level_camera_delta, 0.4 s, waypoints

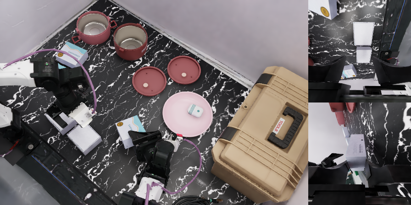R -43 1050 392, -33 44 84, 19 90 -39, 46. L -256 990 461, 22 95 -23, -70 -1 -71, 91. Camera 1131, 3 89 45, 100 -3 0

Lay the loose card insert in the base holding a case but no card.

R486525512507496507494 L500500500500500500501
